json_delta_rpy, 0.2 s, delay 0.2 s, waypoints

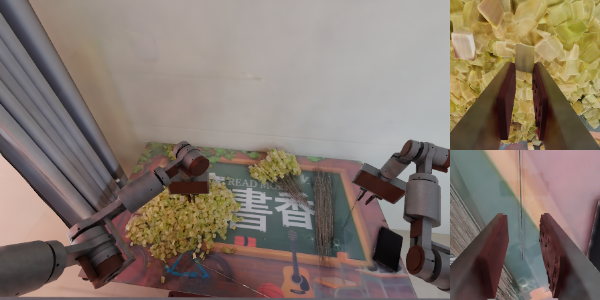R 516 -573 107, 0 0 -100, -65 -76 0, 22. L 521 135 91, 0 1 -100, 3 -100 -1, 12. Base. Camera 61 0 884, 68 0 -73, 0 -100 0

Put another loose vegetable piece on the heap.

{"right": {"position": {"x": -0.3, "y": 0.1, "z": -0.3}, "rotation": {"roll": 0.5, "pitch": -0.1, "yaw": 0.8}}, "left": {"position": {"x": 16.9, "y": -4.4, "z": -3.5}, "rotation": {"roll": -0.1, "pitch": -0.2, "yaw": 0.2}, "grip": 0.10}, "base": {"forward": -0.1, "left": 0.0, "turn_left": 0.0}}
